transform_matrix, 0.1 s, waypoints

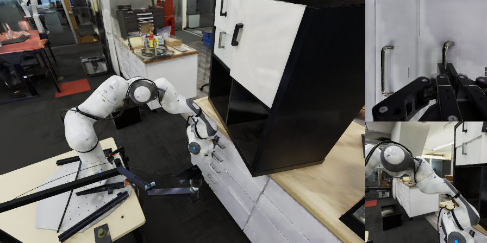R 735 -144 36, 76 32 -56, 60 -2 80, 8. Camera 92 -775 919, 40 67 -62, 86 -51 -1
matrix: -0.243 0.598 0.763 0.735 0.949 -0.017 0.315 -0.144 0.201 0.801 -0.564 0.036; gripper: 0.008

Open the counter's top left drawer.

matrix: -0.230 0.603 0.764 0.683 0.953 -0.020 0.302 -0.143 0.197 0.798 -0.570 0.033; gripper: 0.000
